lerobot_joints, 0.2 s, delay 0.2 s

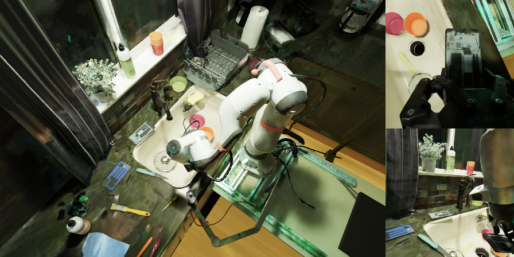R joints 25 -6 31 -148 -7 124 -8, 272 -218 67, -35 6 -94, 36 93 -8, 77. Camera 652 64 1182, -41 -32 -85, -62 79 0
{"j1.pos": 25.2, "j2.pos": -6.2, "j3.pos": 31.3, "j4.pos": -148.1, "j5.pos": -6.8, "j6.pos": 124.3, "j7.pos": -8.4, "grip.pos": 88}

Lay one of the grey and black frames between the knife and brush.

{"j1.pos": 24.1, "j2.pos": 9.1, "j3.pos": 30.1, "j4.pos": -131.5, "j5.pos": -4.1, "j6.pos": 119.5, "j7.pos": 5.8, "grip.pos": 62}
